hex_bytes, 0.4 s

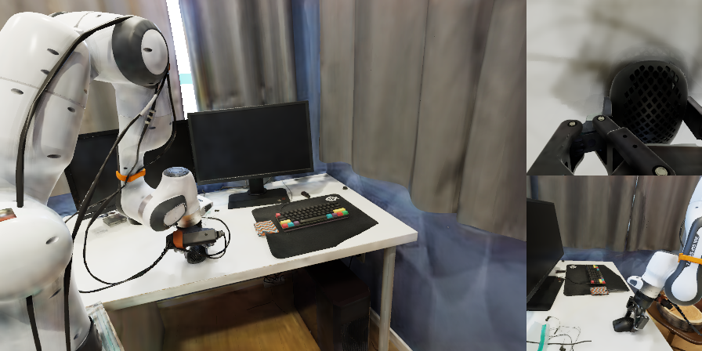R -282 520 764, -7 96 27, -98 -2 -19, 68. Camera 533, -3 32 95, 100 9 0

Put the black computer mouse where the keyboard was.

8027F97FF7F580D80B011
